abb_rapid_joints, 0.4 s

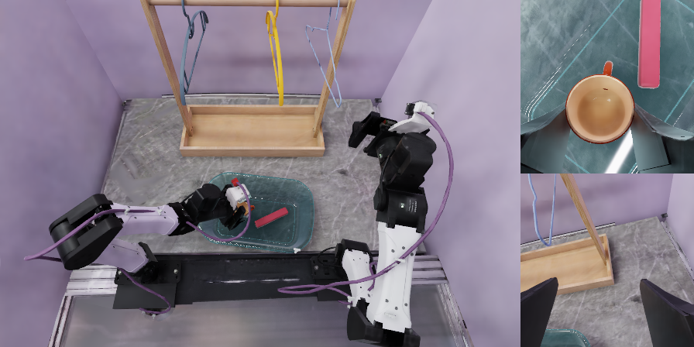R joints -13 40 64 -31 -6 13, 253 -331 393, 99 -10 -11, -13 -97 -22, 87. L joints -53 80 23 22 7 4, 188 20 51, 38 -74 -55, -88 -47 1, 58. Camera -195 -33 940, 51 -2 -86, -3 -100 1
T_ROB_R: MoveAbsJ [-13.0,40.2,64.4,-30.9,-6.4,12.9], vmax, fine, tool0;
T_ROB_R: g_MoveTo 87.2;
T_ROB_L: MoveAbsJ [-53.2,79.7,23.5,22.3,7.4,4.1], vmax, fine, tool0;
T_ROB_L: g_MoveTo 58.3;

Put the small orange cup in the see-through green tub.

T_ROB_L: MoveAbsJ [-53.4,81.5,20.7,29.8,5.2,3.4], vmax, fine, tool0;
T_ROB_L: g_MoveTo 17.8;
